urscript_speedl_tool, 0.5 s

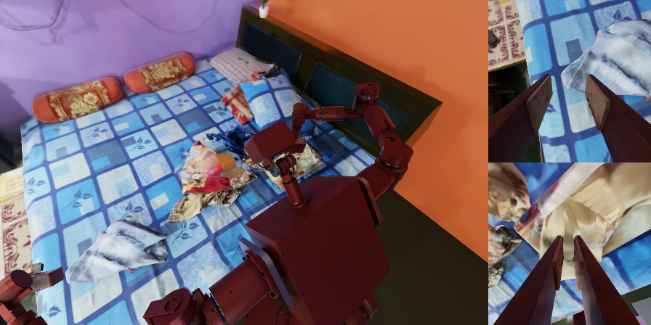R 249 986 831, -4 100 5, 100 4 -1, 9. L -690 908 203, -23 86 46, 94 8 33, 34. Camera 1127, 1 78 62, 100 -1 0

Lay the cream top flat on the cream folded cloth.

speedl(in_tool([-0.006, -0.007, 0.002, -0.04, 0.03, 0.00]), a=5) # right
rq_move(175) # right
speedl(in_tool([0.000, 0.000, 0.000, 0.00, 0.00, 0.00]), a=5) # left
rq_move(138) # left
